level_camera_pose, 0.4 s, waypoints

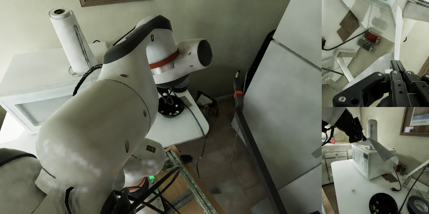R -68 419 635, -53 52 67, -58 -80 15, 3. Camera 862, 0 74 67, 100 0 0
R483605409447552567442420515003

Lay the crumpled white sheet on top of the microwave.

R482606408444554563444420519000
